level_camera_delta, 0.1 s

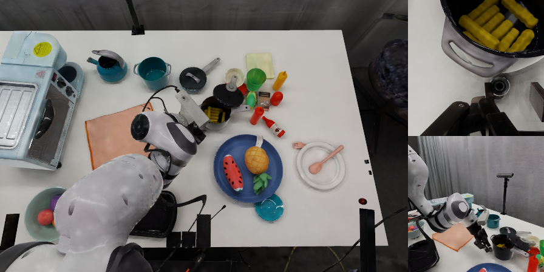R -16 851 320, 44 84 31, 60 -2 -80, 42. Camera 882, 0 95 32, 100 0 0

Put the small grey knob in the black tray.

R502510514502498500499
